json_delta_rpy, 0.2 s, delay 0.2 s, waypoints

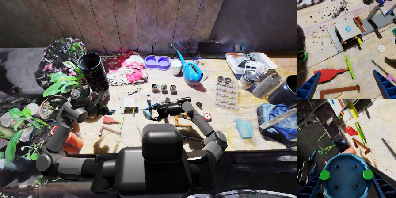R 378 13 149, 1 95 -31, -47 -27 -84, 78. L 384 271 229, 47 -40 -79, -43 -88 19, 89. Camera -89 27 1154, 51 -2 -86, -3 -100 1

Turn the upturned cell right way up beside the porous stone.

{"right": {"position": {"x": 2.4, "y": -0.9, "z": -28.9}, "rotation": {"roll": -15.5, "pitch": -21.0, "yaw": 11.0}, "grip": 0.37}, "left": {"position": {"x": 4.2, "y": 104.4, "z": -27.6}, "rotation": {"roll": 8.2, "pitch": -7.9, "yaw": 1.4}, "grip": 0.89}}
